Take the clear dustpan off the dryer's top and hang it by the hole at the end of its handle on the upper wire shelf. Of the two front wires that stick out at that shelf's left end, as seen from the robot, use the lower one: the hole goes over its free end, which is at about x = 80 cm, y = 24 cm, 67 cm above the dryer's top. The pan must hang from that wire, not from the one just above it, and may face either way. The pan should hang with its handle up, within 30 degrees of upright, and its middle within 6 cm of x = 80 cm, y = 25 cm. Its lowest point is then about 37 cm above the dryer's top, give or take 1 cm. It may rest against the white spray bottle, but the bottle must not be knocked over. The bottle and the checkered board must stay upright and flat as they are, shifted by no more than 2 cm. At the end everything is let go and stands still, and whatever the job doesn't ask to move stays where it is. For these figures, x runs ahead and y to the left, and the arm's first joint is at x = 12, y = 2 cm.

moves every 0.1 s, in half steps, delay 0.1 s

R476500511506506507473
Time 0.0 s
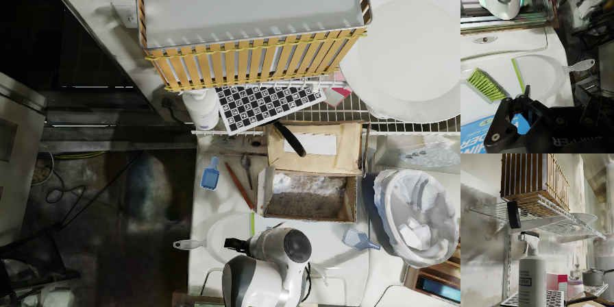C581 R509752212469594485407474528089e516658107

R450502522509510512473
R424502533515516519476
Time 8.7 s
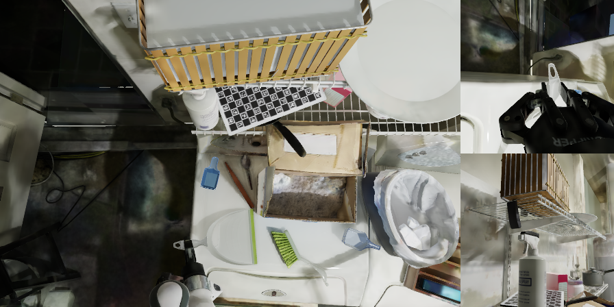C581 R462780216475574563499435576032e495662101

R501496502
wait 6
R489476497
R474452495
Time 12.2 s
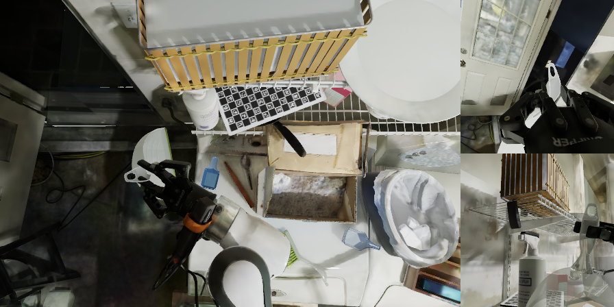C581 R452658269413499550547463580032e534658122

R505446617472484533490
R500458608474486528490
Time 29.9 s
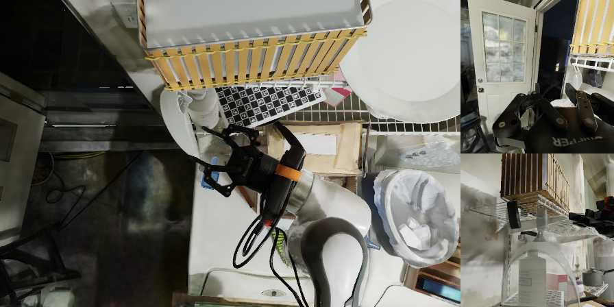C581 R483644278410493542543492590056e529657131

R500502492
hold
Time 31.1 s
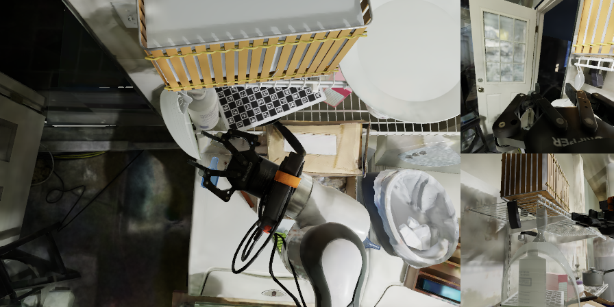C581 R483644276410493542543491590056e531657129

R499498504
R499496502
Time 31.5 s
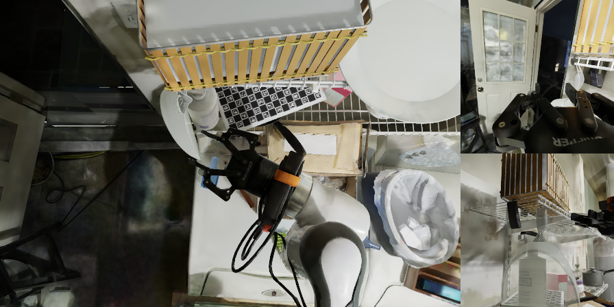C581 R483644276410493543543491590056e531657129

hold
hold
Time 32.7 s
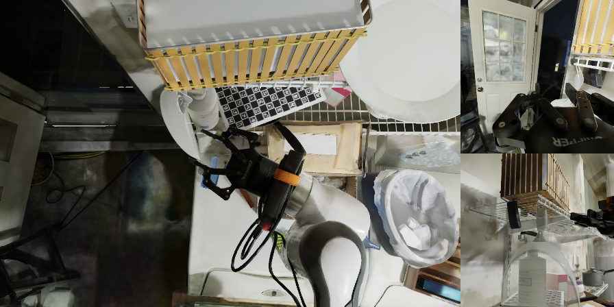C581 R483644277410493543543491590056e530657129

hold
hold
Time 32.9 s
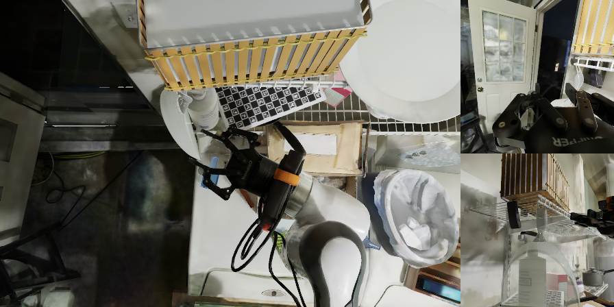C581 R483644277410493543543491590056e530657129

done
